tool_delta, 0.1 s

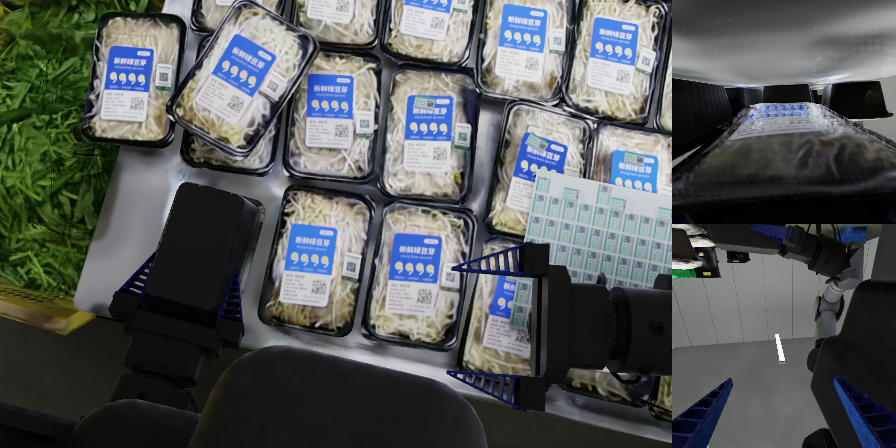R 123 848 50, -100 0 7, -7 0 -100, 103. L -175 1043 130, 24 30 92, -97 1 24, 98. Camera 1122, 0 98 17, 100 0 0

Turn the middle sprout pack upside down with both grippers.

R500500500500500500501 L507496507499499499494
